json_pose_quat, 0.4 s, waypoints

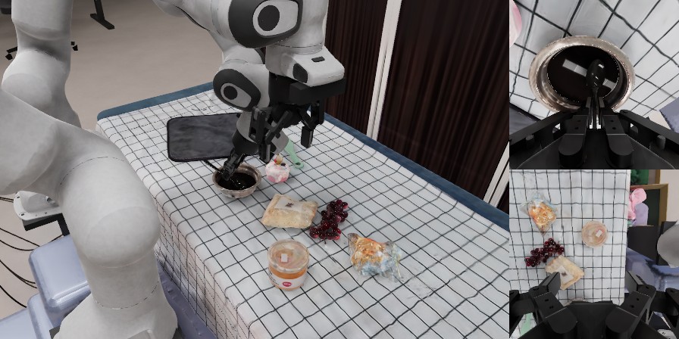R 326 -246 297, -3 -1 -100, -100 -1 3, 85. L 357 38 59, -28 33 -90, -83 -55 6, 8. Camera -56 -743 701, 43 69 -58, 84 -54 0
{"right": {"position": [0.326, -0.246, 0.297], "rotation": [0.015, 0.712, -0.702, -0.010], "gripper": 0.085}, "left": {"position": [0.357, 0.038, 0.059], "rotation": [0.081, -0.856, 0.467, 0.209], "gripper": 0.008}}

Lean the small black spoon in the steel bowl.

{"left": {"position": [0.373, 0.038, 0.043], "rotation": [0.106, -0.856, 0.464, 0.200], "gripper": 0.000}}
